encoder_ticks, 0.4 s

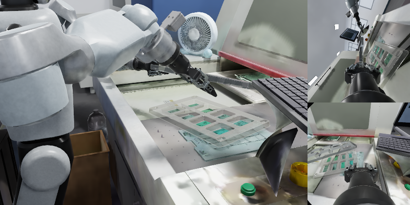R joints -99 -7 83 135 135 -32 55, 472 -252 270, 74 7 -67, 9 -100 0, 39. L joints 135 18 -74 -100 4 -34 -31, 526 161 221, 55 -84 0, -25 -16 -96, 20. Camera 67 -944 555, 30 88 -37, 95 -33 -1
918,1970,2988,3584,3583,1689,2673,39,3589,2251,1210,909,2092,1656,1694,20

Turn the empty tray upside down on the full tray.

918,1970,2988,3584,3583,1689,2673,40,3665,2312,1196,1039,2316,1623,1503,0
